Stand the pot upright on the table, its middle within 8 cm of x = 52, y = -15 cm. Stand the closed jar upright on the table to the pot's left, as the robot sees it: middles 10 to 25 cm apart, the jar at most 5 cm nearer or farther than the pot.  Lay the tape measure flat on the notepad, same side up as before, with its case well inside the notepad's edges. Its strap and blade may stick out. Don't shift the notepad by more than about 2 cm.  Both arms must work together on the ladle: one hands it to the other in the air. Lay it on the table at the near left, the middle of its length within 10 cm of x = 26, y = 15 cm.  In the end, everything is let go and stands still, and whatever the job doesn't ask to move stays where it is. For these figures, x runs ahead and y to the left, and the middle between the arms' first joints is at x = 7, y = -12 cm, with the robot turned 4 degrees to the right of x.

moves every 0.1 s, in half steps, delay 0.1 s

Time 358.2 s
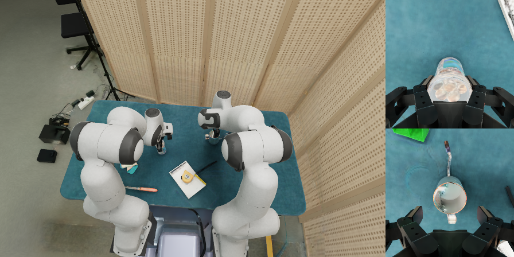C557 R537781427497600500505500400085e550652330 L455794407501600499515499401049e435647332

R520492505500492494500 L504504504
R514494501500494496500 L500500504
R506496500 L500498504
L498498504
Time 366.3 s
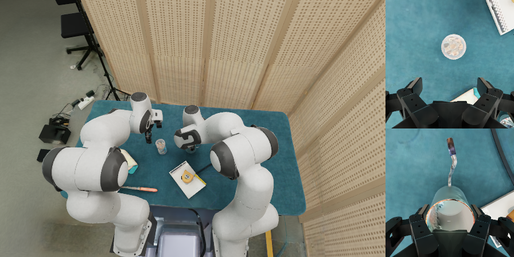C557 R501789407501600498510498401062e540651327 L443766408500600500515500401085e428641308

R482524493
R484526497
R486530503
R488532507
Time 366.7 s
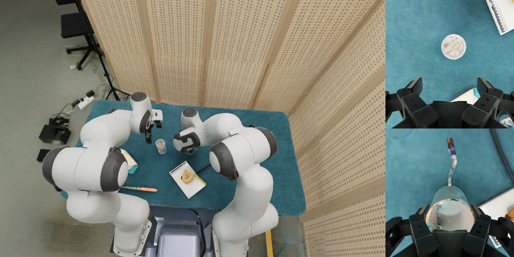C557 R500791405502600499510499401062e539652327 L443766408500600500515500401085e428641308

R491534509
R493534509
R493530509
R493524511
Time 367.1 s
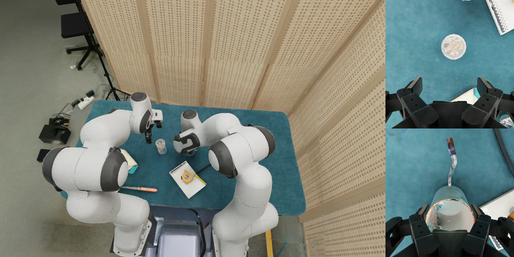C557 R499794405501600499510499401062e538653329 L443766408500600500515500401085e428641308

R493518511
R495512512
R495510512
R495510512
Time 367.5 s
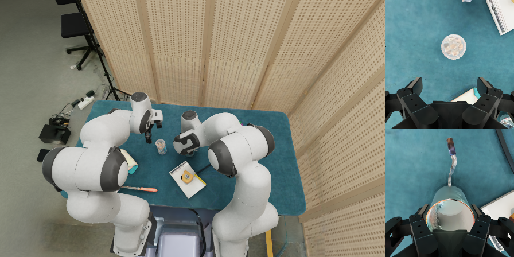C557 R499795405501600499510499401062e538653330 L443766408500600500515500401085e428641308

R495510510
R497510508
R499506508
R498502506
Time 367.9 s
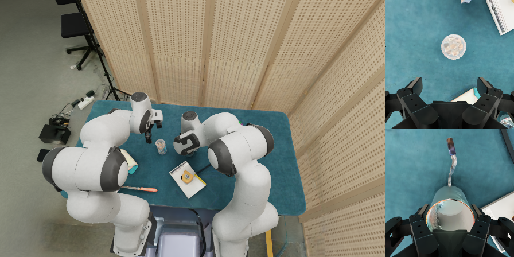C557 R499796405500600500510500401062e538654331 L443766408500600500515500401085e428641308

R498498506
R500496504
hold
hold
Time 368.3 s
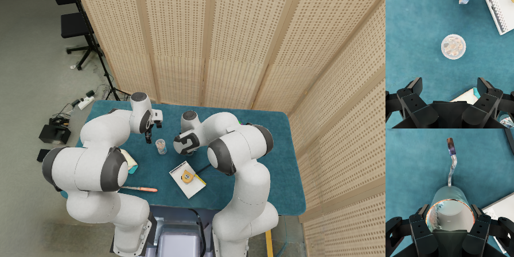C557 R498797406500600500510500401062e538654332 L443766408500600500515500401085e428641308

hold
R502500496
R502500496
R502500496
R502500496
R502500496
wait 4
R500498498500500500523
R500498498500500500523
R500498498500500500523
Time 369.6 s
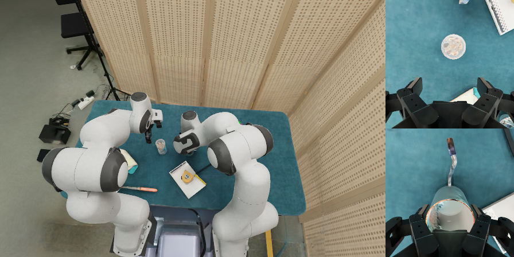C557 R498797406500600500510500401065e538654332 L443765408500600500515500401085e427641308

R500498498500500500517
R500474498
R500450498
R502422500
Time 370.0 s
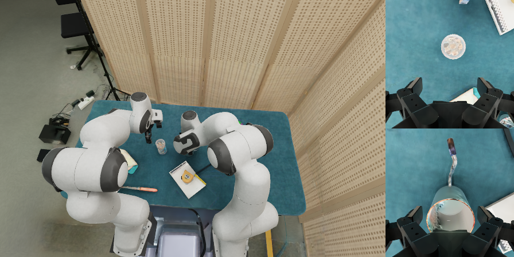C557 R499796406501600500510500401085e538654331 L443765408500600500515500401085e427641308

R500402500
R508392497
R518392493
R533404490498500506500
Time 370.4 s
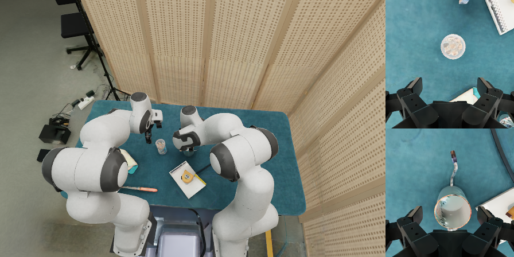C557 R500785407503600501510500400085e540650325 L443765408500600500515500401085e427641308

R547416487499498508500
R545442485497498508500
R537462482497498508500
R525478480497498508500
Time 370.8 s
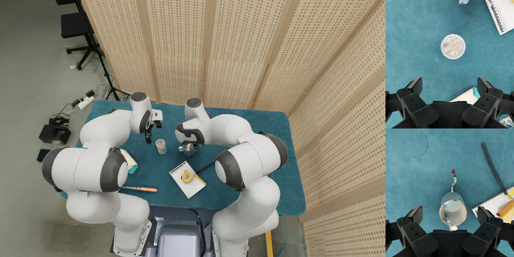C557 R507774408503600501509501400085e543646317 L443765408500600500515500401085e427641308

R515486481497498508500
R511486481499498508500
R511484483499498508500
R511482485499496508500
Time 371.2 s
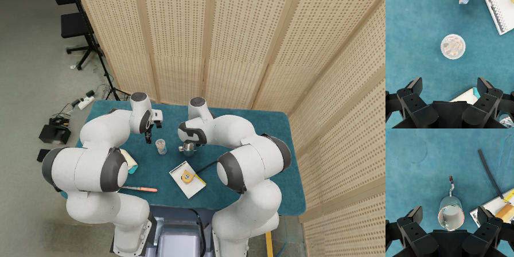C557 R510772408503600501509500400085e544645315 L443765408500600500515500401085e427641308

R509484485499496508500
R505486486498498506500
R501488486498498506500
R499490486499498508500
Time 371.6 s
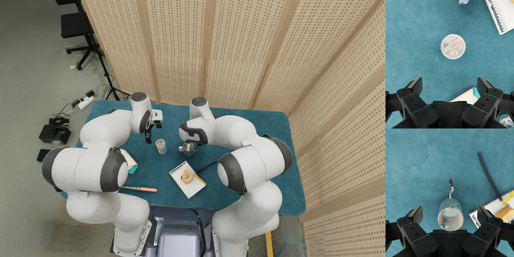C557 R511771408503600501509500400085e544645313 L443765408500600500515500401085e427641308

R497490486499498508500
R497490486499498508500
R499490488498498506500
R501492492
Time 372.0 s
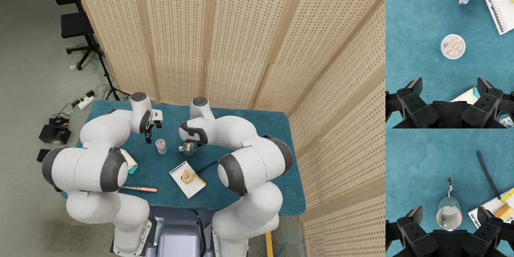C557 R511771407501600500509500400085e544645313 L443765408500600500515500401085e427641308

R502496496
hold
hold
R498504502
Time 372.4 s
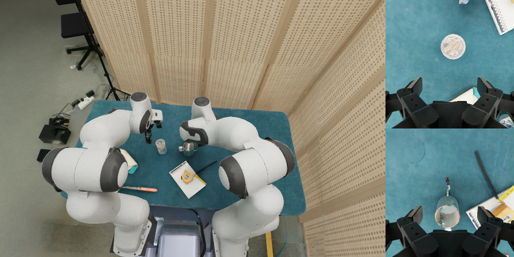C557 R511770406500600500510500400085e545644311 L443765408500600500515500401085e427641308

R498502502
R498502502
R496502502
R496502502
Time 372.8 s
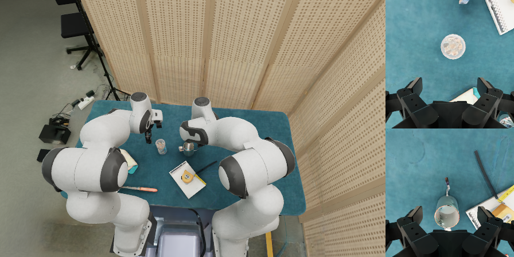C557 R511770405500600500510500400085e545644311 L443765408500600500515500401085e427641308

R496502502
R496502502
R496502502
R496502502
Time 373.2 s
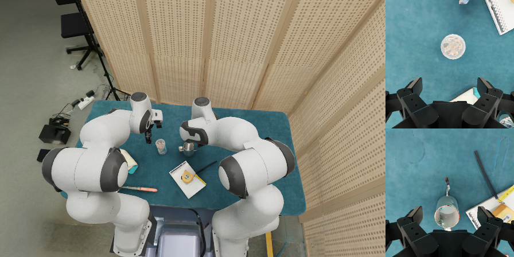C557 R511770405500600500510500400085e545644311 L443765408500600500515500401085e427641308

R496502502
R496502502
R496502502
R496502502
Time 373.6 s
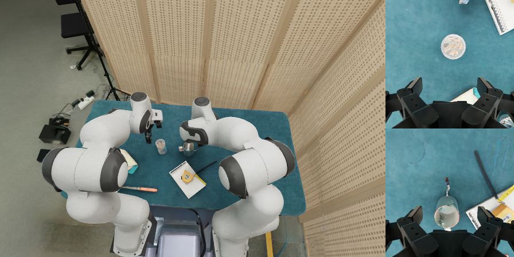C557 R511770405500600500510500400085e545644311 L443765408500600500515500401085e427641308

R496502502
R498502502
R498502504
R498502504
done
